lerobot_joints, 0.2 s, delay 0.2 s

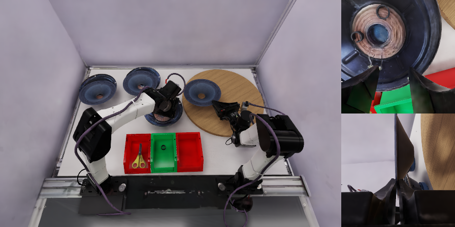R joints -3 101 19 76 -23 86, 382 -223 130, 93 35 -10, -9 -5 -99, 2. L joints -44 108 86 -42 -13 -24, 328 25 117, 47 -13 -87, -29 -96 -1, 45. Camera -112 10 856, 51 -1 -86, -1 -100 0
{"right_j1.pos": -3.0, "right_j2.pos": 100.8, "right_j3.pos": 19.0, "right_j4.pos": 75.6, "right_j5.pos": -23.4, "right_j6.pos": 86.0, "right_grip.pos": 2, "left_j1.pos": -43.7, "left_j2.pos": 107.8, "left_j3.pos": 85.8, "left_j4.pos": -41.5, "left_j5.pos": -13.0, "left_j6.pos": -23.8, "left_grip.pos": 52}

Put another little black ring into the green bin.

{"right_j1.pos": -3.0, "right_j2.pos": 100.8, "right_j3.pos": 19.0, "right_j4.pos": 75.6, "right_j5.pos": -23.4, "right_j6.pos": 86.0, "right_grip.pos": 0, "left_j1.pos": -36.8, "left_j2.pos": 113.6, "left_j3.pos": 92.0, "left_j4.pos": -33.5, "left_j5.pos": -6.8, "left_j6.pos": -10.9, "left_grip.pos": 52}
